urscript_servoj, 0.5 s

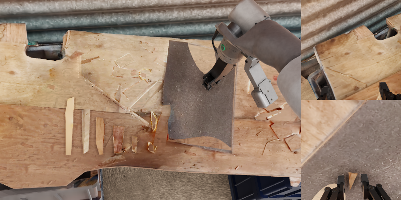R joints 97 22 -134 -47 -99 -56 -44, 544 -254 20, -3 4 -100, -61 79 5, 24. L joints 2 53 -30 -104 -24 58 -55, 467 411 197, 74 -36 -57, -43 -90 1, 72. Camera 150 -2 845, 38 -10 -92, -4 -99 10
servoj([1.6878, 0.3865, -2.3312, -0.8136, -1.7302, -0.9718, -0.7660]) # right
rq_move(171) # right
servoj([0.0343, 0.9282, -0.5317, -1.8146, -0.4145, 1.0048, -0.9656]) # left
rq_move(0) # left

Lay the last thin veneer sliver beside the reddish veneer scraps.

servoj([1.6513, 0.3853, -2.2944, -0.7949, -1.7548, -0.9715, -0.7574]) # right
rq_move(170) # right
